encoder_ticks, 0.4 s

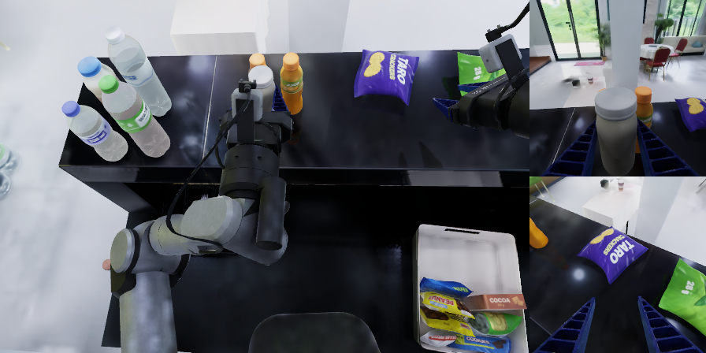R joints 12 -134 -31 -77 32 -54 66, 525 -325 526, 71 34 -62, 43 -90 0, 56. L joints -87 33 -29 -114 13 99 38, 538 24 573, 99 -13 -11, -13 -99 0, 47. Camera 141 -10 1099, 39 7 -92, -4 -100 -9
2183,528,1698,1169,2413,1433,2801,56,1060,2424,1718,749,2196,3176,2480,47

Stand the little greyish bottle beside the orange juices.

2183,528,1698,1169,2413,1433,2801,56,975,2326,1614,847,2140,3203,2403,31
